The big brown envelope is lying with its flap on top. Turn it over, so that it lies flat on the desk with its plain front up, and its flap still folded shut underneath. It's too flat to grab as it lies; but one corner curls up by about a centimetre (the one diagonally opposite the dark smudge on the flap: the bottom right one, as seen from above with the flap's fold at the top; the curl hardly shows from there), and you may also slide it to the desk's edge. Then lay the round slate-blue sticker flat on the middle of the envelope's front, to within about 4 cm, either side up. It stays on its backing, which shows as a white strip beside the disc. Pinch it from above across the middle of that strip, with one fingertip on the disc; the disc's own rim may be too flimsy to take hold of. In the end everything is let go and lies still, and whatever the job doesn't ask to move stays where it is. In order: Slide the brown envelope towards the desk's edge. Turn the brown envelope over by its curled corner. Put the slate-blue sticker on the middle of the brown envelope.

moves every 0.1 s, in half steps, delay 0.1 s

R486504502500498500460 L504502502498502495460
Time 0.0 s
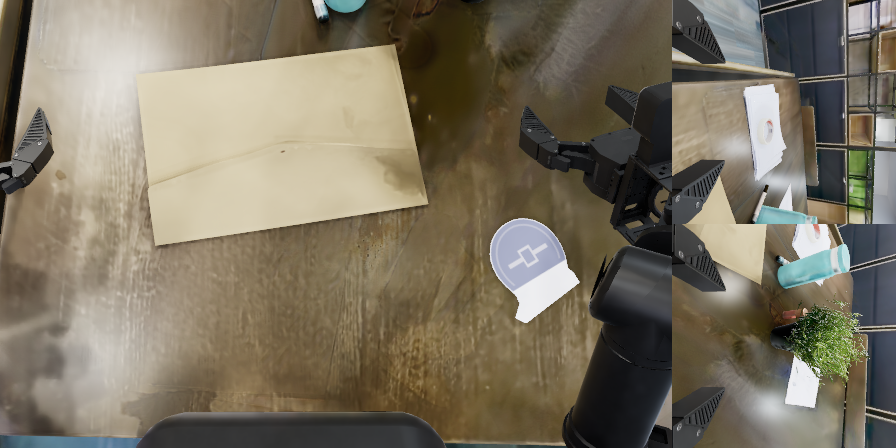C577 R577684336478558578596501527108e574676214 L406683335521526594597502477108e418679195

R474506503500494500460 L505504503495502488460
R442514505500488500460 L508510506487504478460e466494514
R418522508502482501473 L513512511482506469468e458492526
R400528508501480503488 L513518513477506466484
R401532507499480502495e504498497 L515518514474506463492
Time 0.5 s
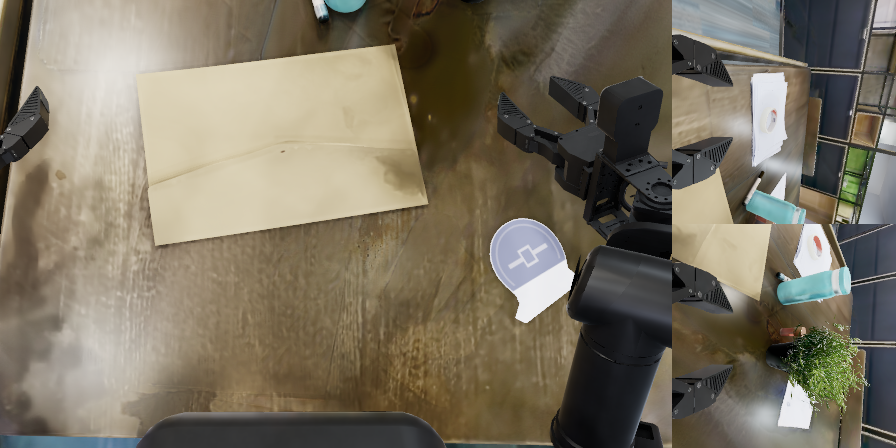C577 R565686337471557577593500536064e572677213 L410685336531531590595481474061e414678199

R397528509500478500500e513496502 L514514516472506462500
R403530507500478500500 L512514517472504462500e477496564
R398528507500478500500 L512514517470504465500e478492567
R398528507500478500500 L511520514467502468500
R399528510500478500500 L515516519465500467500
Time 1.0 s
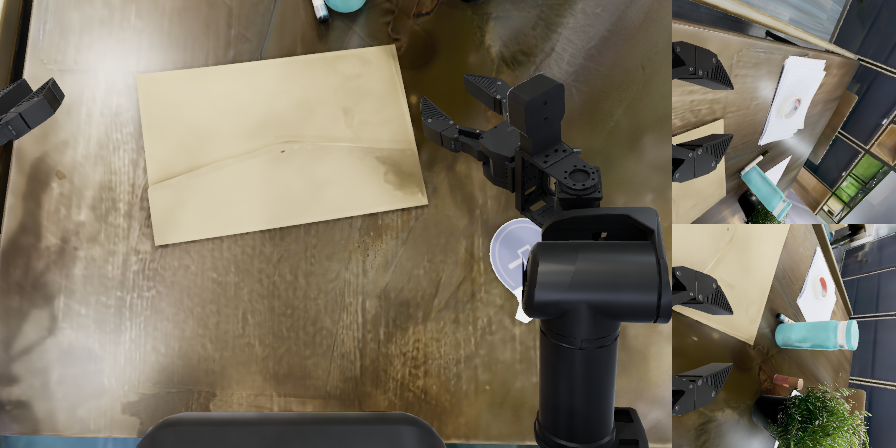C577 R540693340457556570585500552061e572677214 L415691339548541578581444480056e410677214

R402530509500480500500e509496527 L517518520465500467500
R402532509502480501500e510496529 L519520521464500469500e489478581
R404534508500478500500 L520522519461500470500e457466559
R404538508500480500500 L514532516460498473500
R403536510502480501500 L517544515454496475500
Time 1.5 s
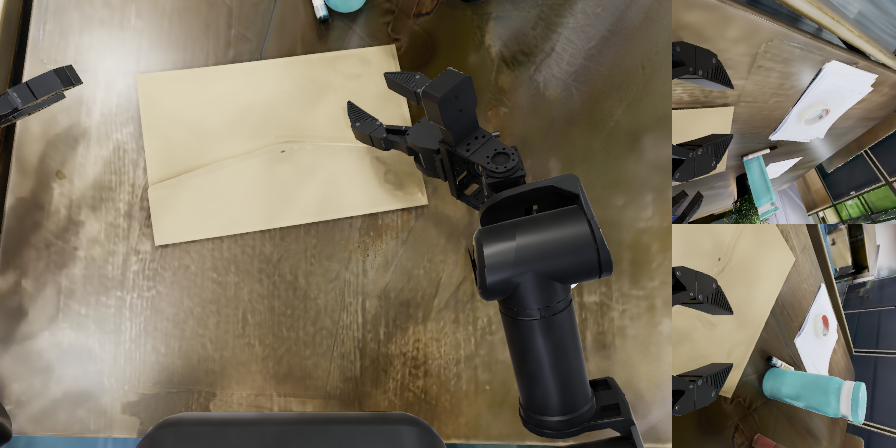C577 R515700342445555562575500567061e571676221 L421695343560549563562422502056e407673233

R407542507499480502500e494494539 L522546513455496478500
R411542507500482500500e498492544 L523542516459498480500
R440532508501488498500 L519530512471498486500
R458522504500490500500 L512518508482498491500
R481510502 L507510504491498496500e484490501
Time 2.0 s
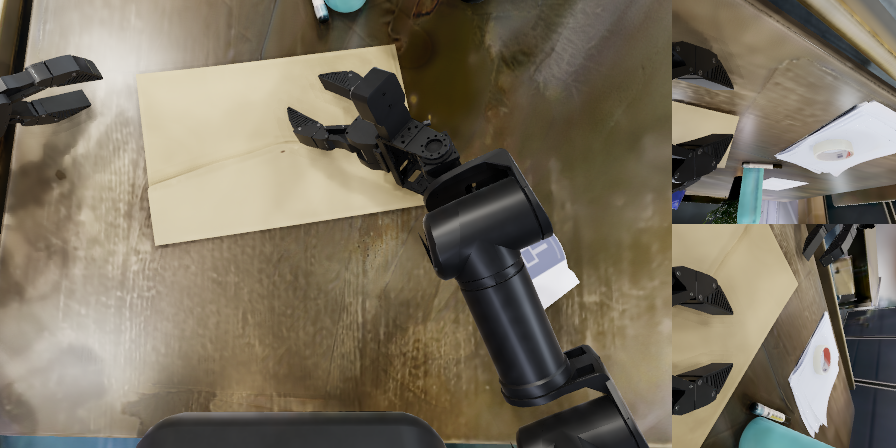C577 R497709344436555555565500576061e569676229 L425704346567557548550418529056e403665245

R492504498 L504504502e483494494
L499510493
hold
hold
hold
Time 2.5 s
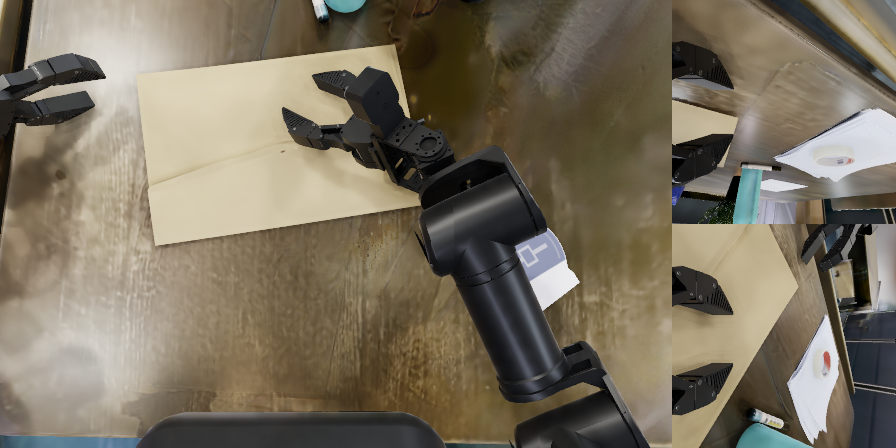C577 R494710344435554553563500577061e569675230 L426705346567558546547418533056e401664245

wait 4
R499500502 L506502501
R499502502 L513502502
L513502500
R502502501e516494508 L513502500e483498485
R502502501e520492510 L513502500e477498479
R505504503 L512512495
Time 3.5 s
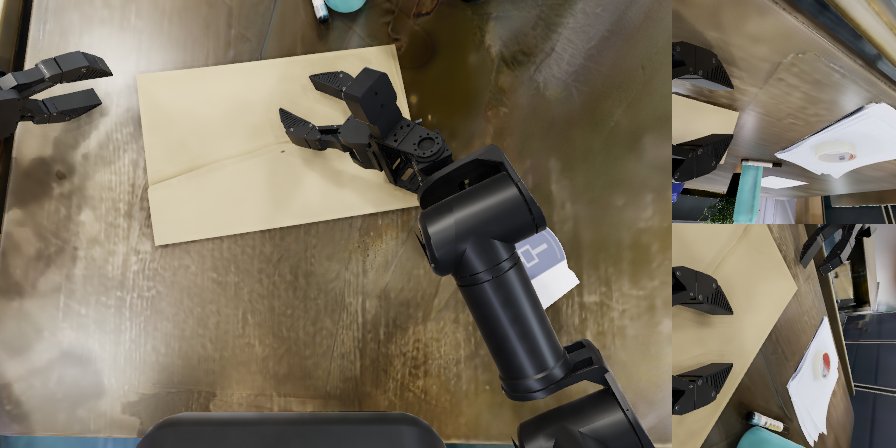C577 R493710344435554553563501577061e570675230 L428704347568556547546417532056e401665244

R502504501 L517508497
L514502503
L513502500e486496488
R500504500e516494508 L513502500e479494488
R500506500e518492509 L513508495
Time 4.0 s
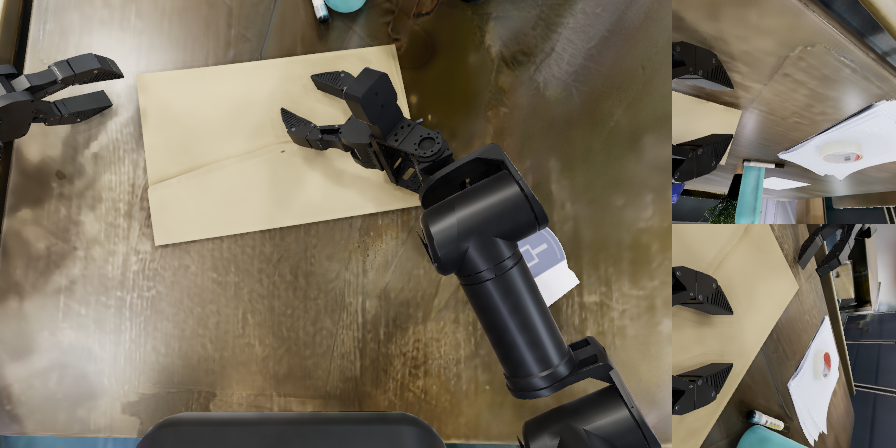C577 R494710344435554553563500577061e571674231 L432706347567557547547418532056e399665241

R504504500 L517504497
R502502501 L513502502
R500502500 L513502502
L513504500e492496494
R500504500 L506502501e487494496
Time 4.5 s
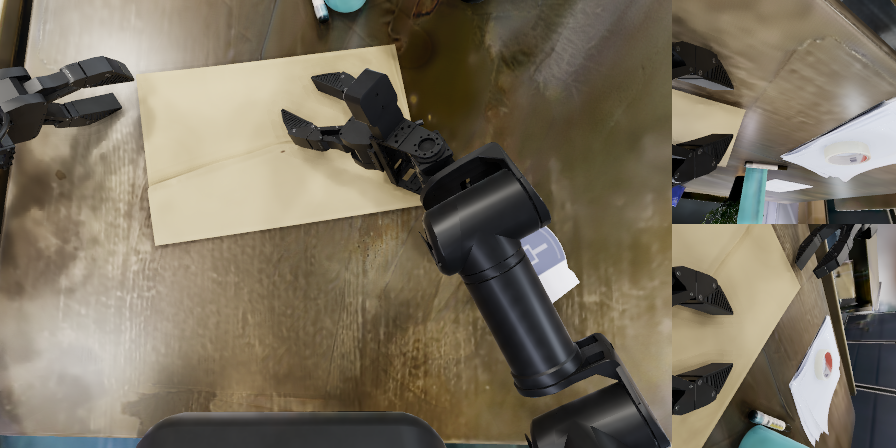C577 R494711344435554553563500578061e573674232 L435706347567557546547418532056e399666239

R500506500 L501504498
R500506500e513494506
R500506500e514494507
R502508501
R503510499
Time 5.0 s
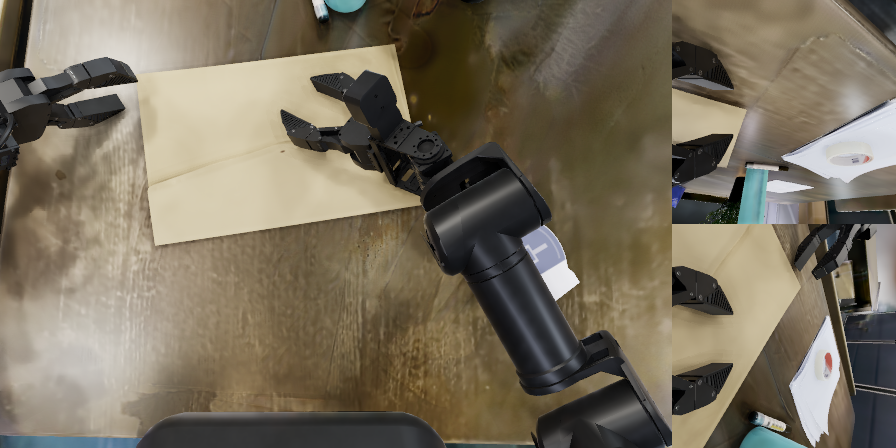C577 R494712344435554553563500578061e575673232 L436707346567558546548418532056e397665239

R503512499
R504514497 Le487492498
R500500500500500500500
L500500500
hold
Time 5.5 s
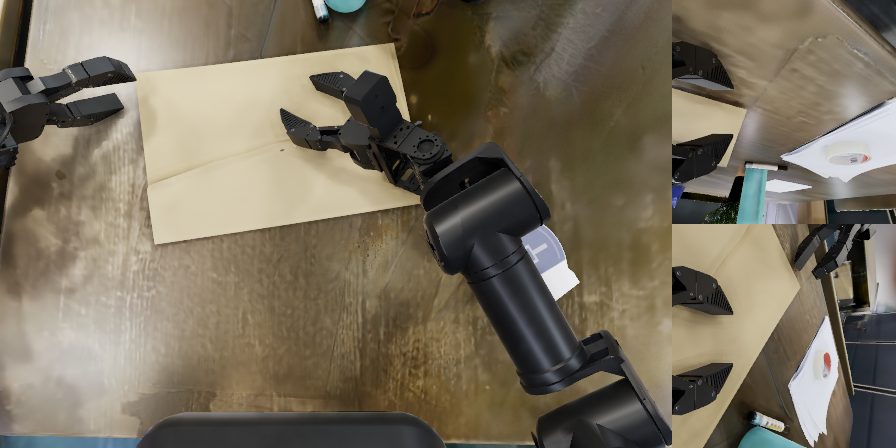C577 R494712345434553554563499578061e575673232 L436707347567558546548418532056e396665238

hold
hold
hold
hold
hold
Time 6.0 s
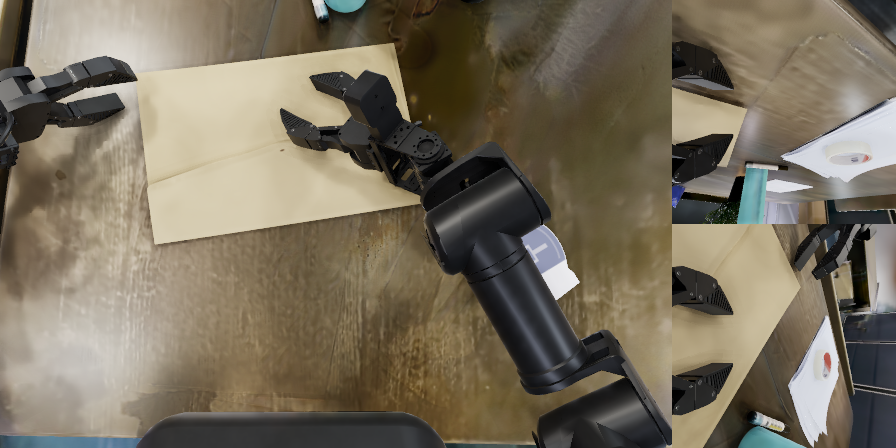C577 R494712345434553553563499578061e575673233 L436707347567558546548418532056e396665238

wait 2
L504502502
L507506504
L511510505
L512510504
L511510501
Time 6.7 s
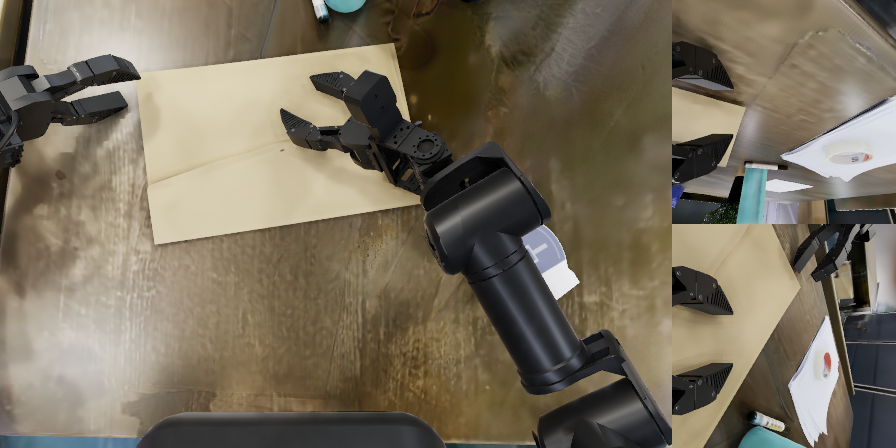C577 R494712345435553553563499578061e575673233 L437707348567558546548418532056e397665239

L511510501
L513512502
L513514500
L500500500500500500500
L500500500
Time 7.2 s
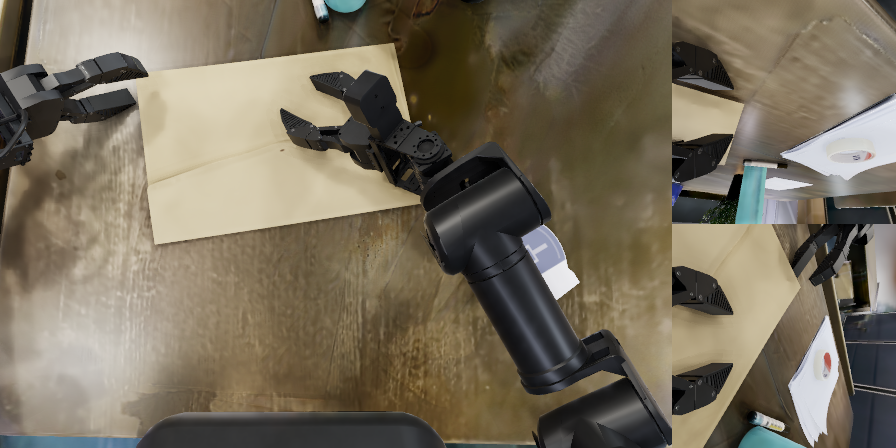C577 R494712345435553553563499578061e575673233 L439708349568556547547417532056e398665239

hold
hold
L508502502
R500502500 L516504504
L526502506
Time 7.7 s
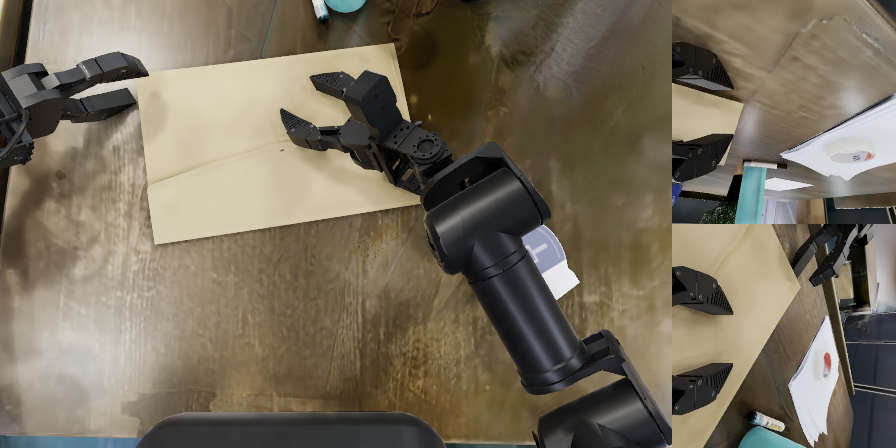C577 R494712345435553553563499578061e575673233 L439708349568557547547418532056e398665240

L529502505
L527502504
L519502503
L516502504
L516502504
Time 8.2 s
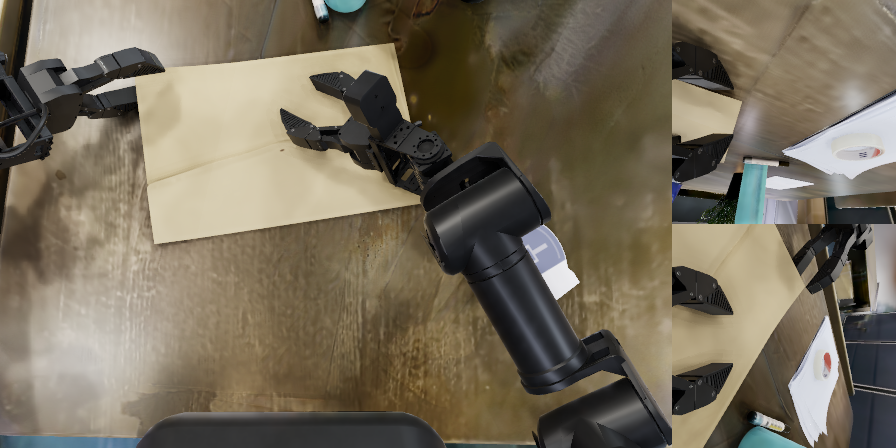C577 R494712345434553553563499578061e575673233 L445708351568556547546417532056e401667240

L517502502
Re509496504 L517502502
Re511496505 L514502503
L509502500
L503502499
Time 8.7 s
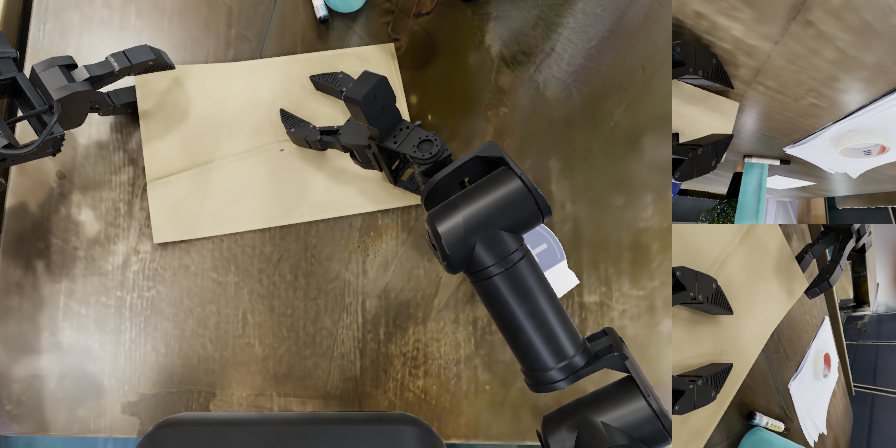C577 R494712345434553553563499578061e576673233 L448708352568556547546417532056e403668241

hold
hold
hold
hold
hold
hold
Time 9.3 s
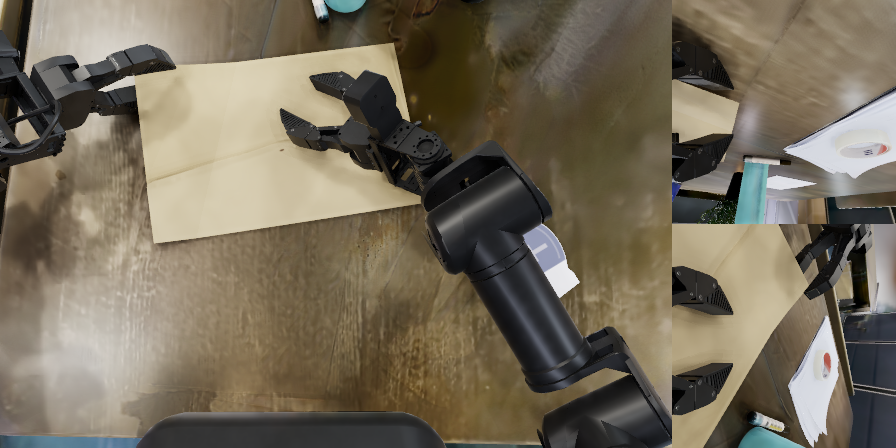C577 R494712345434553553563499578061e576672233 L449708352568557547547418532056e403668241

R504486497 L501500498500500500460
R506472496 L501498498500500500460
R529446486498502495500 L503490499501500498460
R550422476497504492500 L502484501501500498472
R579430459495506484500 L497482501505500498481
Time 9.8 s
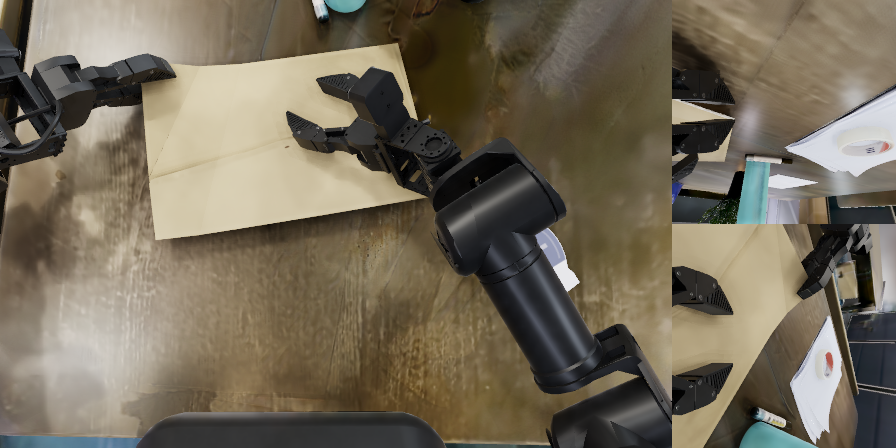C577 R498706342437557552564500577061e579671233 L449707351568556547547417531014e403668241

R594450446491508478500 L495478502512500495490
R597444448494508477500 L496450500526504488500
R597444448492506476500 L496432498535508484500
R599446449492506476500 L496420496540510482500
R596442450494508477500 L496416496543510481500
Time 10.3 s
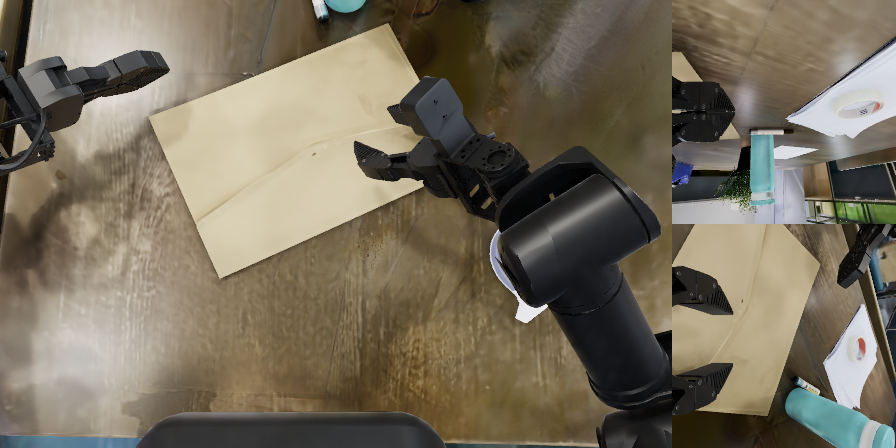C577 R523698326455576547568495573061e592665232 L450696351575540553540409512000e401668238

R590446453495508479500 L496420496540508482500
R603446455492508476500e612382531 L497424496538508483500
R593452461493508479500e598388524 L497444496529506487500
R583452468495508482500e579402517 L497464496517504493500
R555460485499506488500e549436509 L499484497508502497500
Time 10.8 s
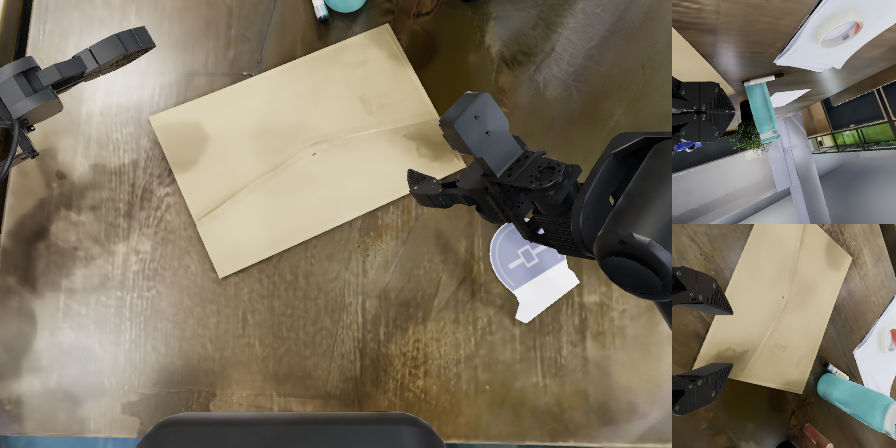C577 R537693316467584543569491571061e606652236 L449679351582512556527406481000e398667235

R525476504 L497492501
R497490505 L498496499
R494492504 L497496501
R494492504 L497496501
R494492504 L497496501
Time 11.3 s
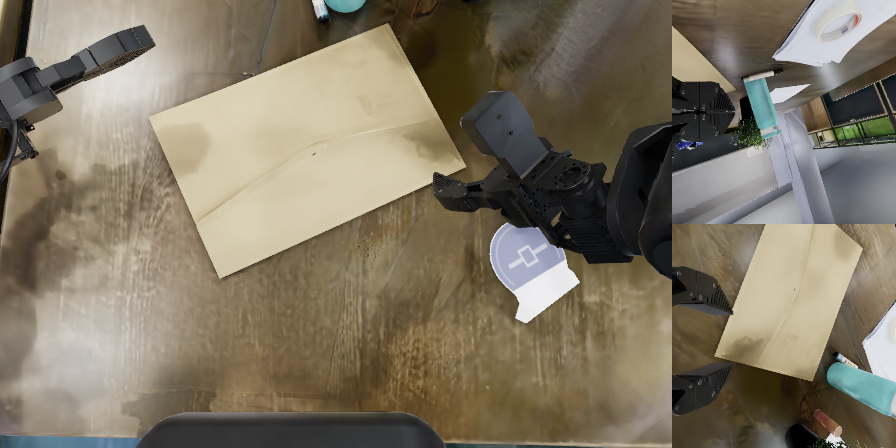C577 R545689314473586543571488570061e612644236 L450677350583510555526406478000e397667235

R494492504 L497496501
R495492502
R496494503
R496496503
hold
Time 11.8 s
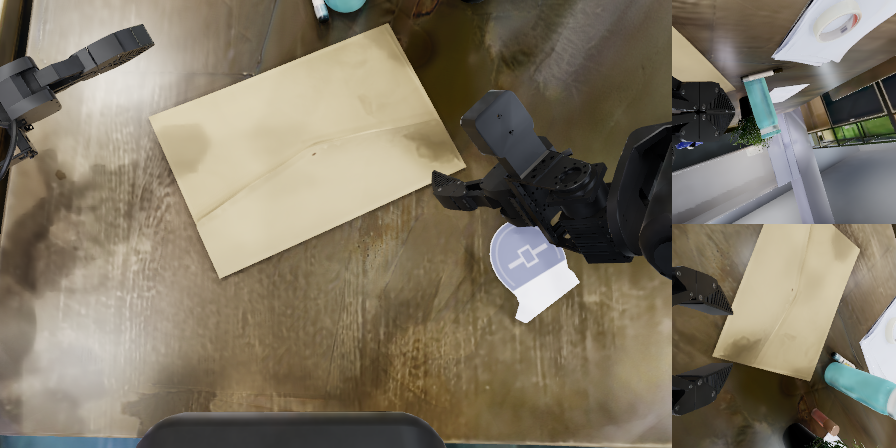C577 R545688314473586543571487570061e612644237 L449677350583509555526406478000e397667235

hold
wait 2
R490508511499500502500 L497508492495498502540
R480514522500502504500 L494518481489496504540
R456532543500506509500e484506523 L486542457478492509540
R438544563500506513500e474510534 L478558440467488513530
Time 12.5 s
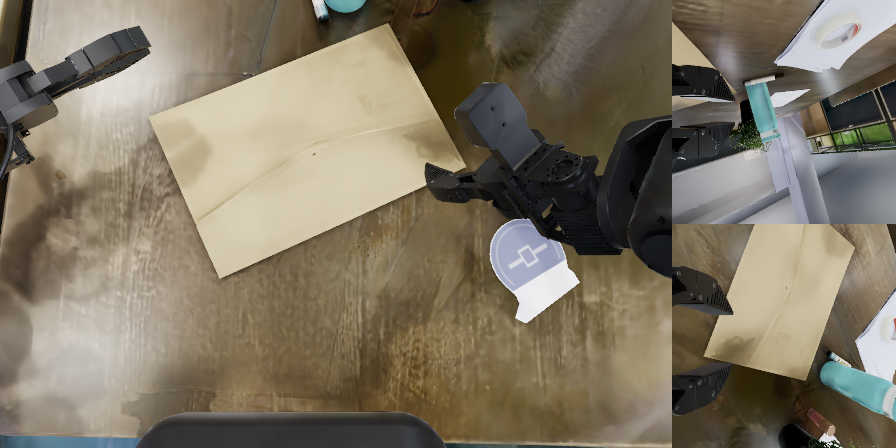C577 R541689318471585545572489568061e610646239 L448679348581515557528405484032e397668232

R430556573499506515500 L473568429462486514518
R422556575499508515500 L472570426462486514510
R424560572499508515500 L476572428461486516500
R425560570499506515500e446524538 L479574429461484516500
R450560547498504508500e460516527 L501564458470488512500
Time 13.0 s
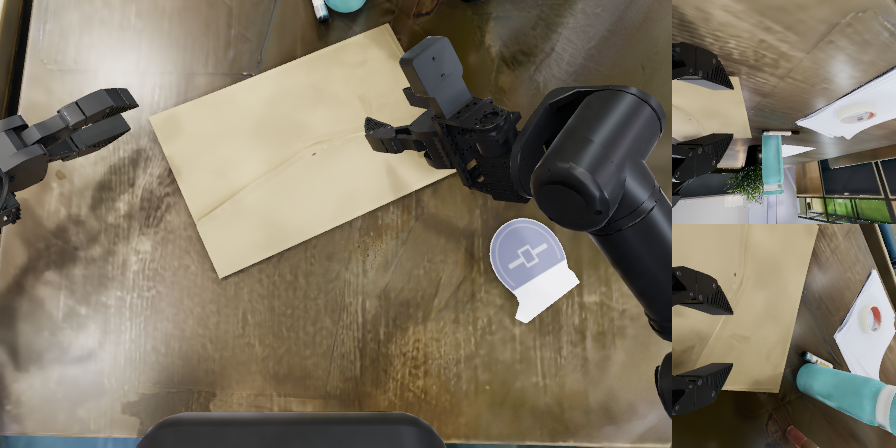C577 R525700336463580548577497564061e600652247 L441694333571542557539410517055e397671216

R469556527 L521556486478492509500
R484542514 L523536498487496505500
R489530508 L520520501492498503500
R497520505 L508510502
R500516500 L507502499
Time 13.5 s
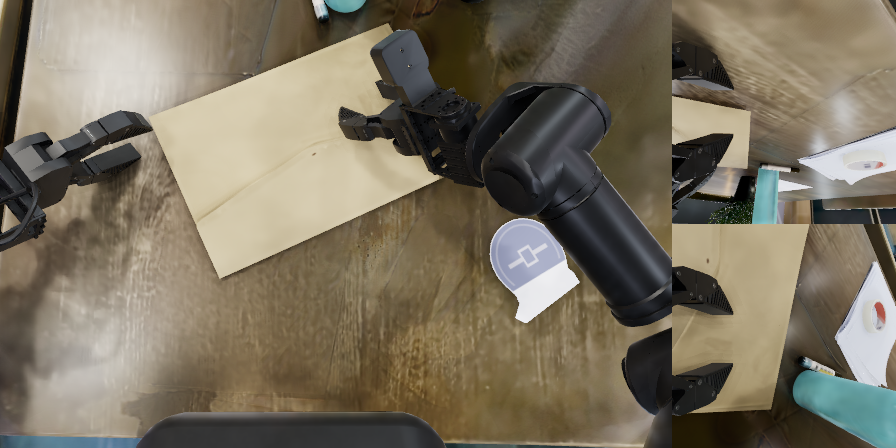C577 R517712344461579548578500562061e593655251 L443707328562557553544418537055e400673211

R503510499
R503508499
R503506499
R501506498
R501504498
R501504498
R503504499
R503504499
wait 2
R501504498 L507504504
R501506498 L513510509
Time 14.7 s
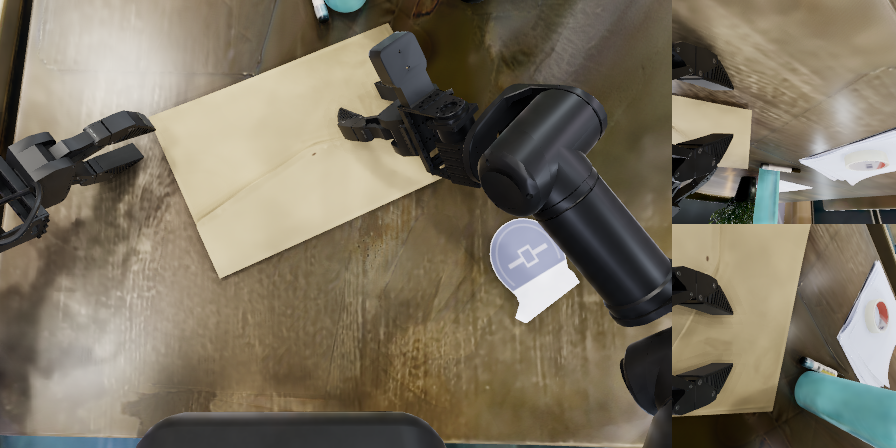C577 R517713344461579548578500562061e593655251 L443707328562558553544418537055e400673212

R501506498 L519506512
R501506498 L516504512
R502506496 L519504516
R502506496 L522504518
R502506496 L523504516
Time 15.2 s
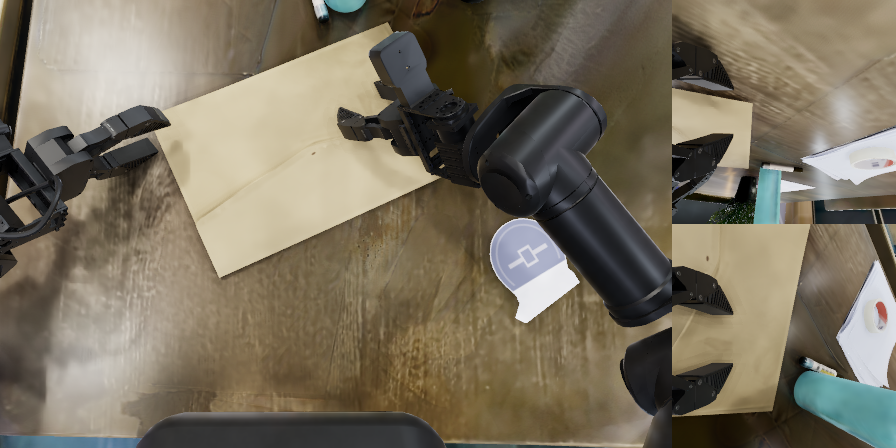C577 R516713344461578549578500562061e593655251 L449707331562557553544418537055e403675214

R502506496 L520506514
R502506496 L514504512
R502506496 L509504509
R502506496 L509504509
R502506496 L509504509
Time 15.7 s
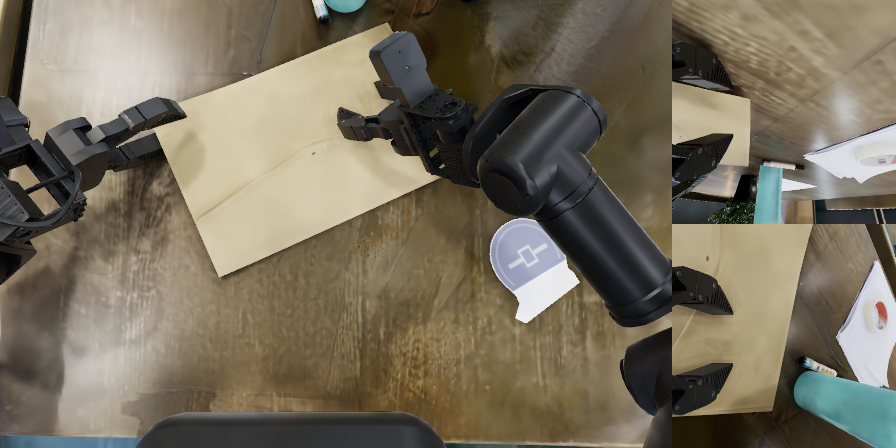C577 R516713344461578549578500562061e593655251 L453707334563557553544418536055e406676216

R502506496 L510504507
R502506496 L509506509
R502506496 L505506507
R502506496 L500504504
R502506496 L496506500
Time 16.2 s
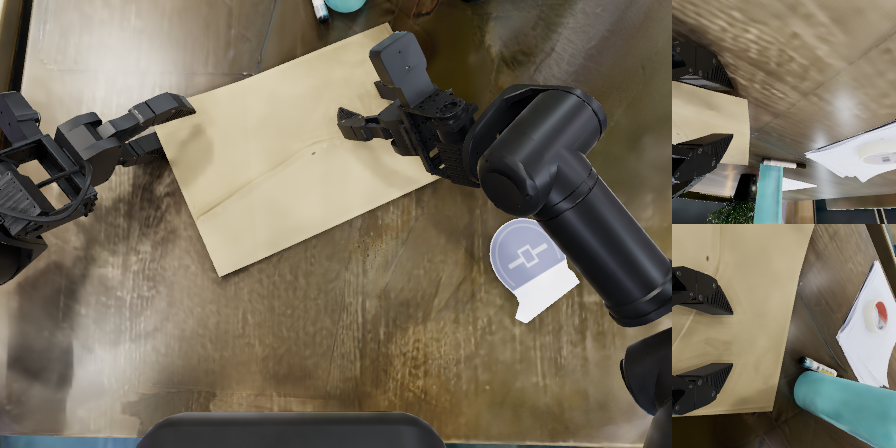C577 R516713344461578549578500562061e593655251 L456707335563557553544418536055e407676218

R502506496 L496506500
R502506496 L497504501
R502506496 L497504501
R502506496 L497504501
R502506496
R502506496
R502506496
R502506496
R502496496 L496494498514502498460
R502486496 L495484497531506495460
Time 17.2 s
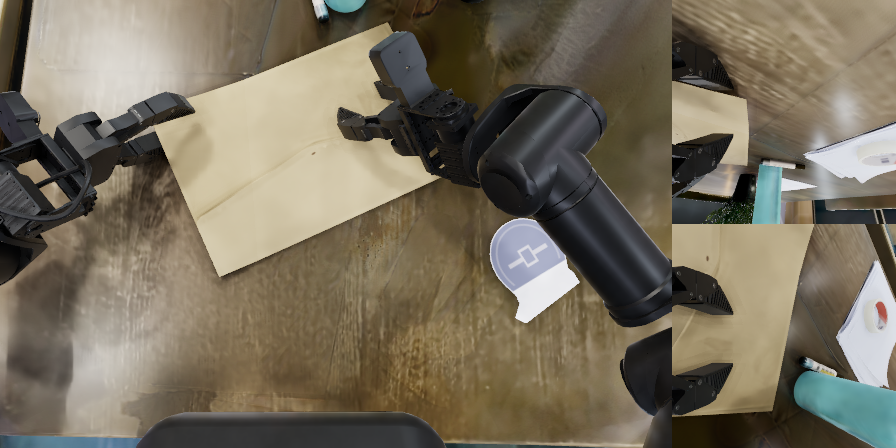C577 R516713344461578549578500562061e593655251 L456707336563556554544417535051e407676217

R504460496 L494480490538510495460
R505436498 L493480492540510495472
R518416495 L496482491538508496484
R530414484 L497484492533508496495
R551422469 L501474494526506497500
